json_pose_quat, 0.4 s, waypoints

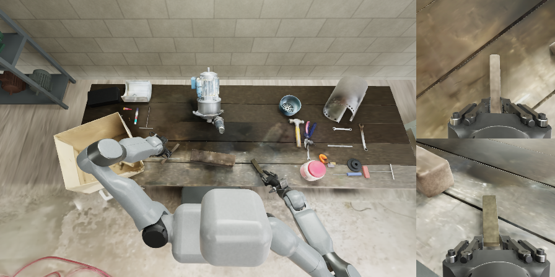R 298 -305 30, 59 34 -73, 50 -86 0, 28. L 421 280 29, 18 -14 -97, -61 -79 0, 18. Camera 66 13 1278, 34 2 -94, 1 -100 -1
{"right": {"position": [0.298, -0.305, 0.030], "rotation": [0.095, -0.898, -0.243, -0.354], "gripper": 0.028}, "left": {"position": [0.421, 0.280, 0.029], "rotation": [0.035, 0.940, -0.322, 0.109], "gripper": 0.018}}

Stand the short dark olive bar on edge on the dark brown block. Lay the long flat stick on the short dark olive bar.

{"right": {"position": [0.298, -0.305, 0.056], "rotation": [0.095, -0.898, -0.242, -0.354], "gripper": 0.012}, "left": {"position": [0.420, 0.280, 0.055], "rotation": [0.038, 0.939, -0.325, 0.108], "gripper": 0.002}}
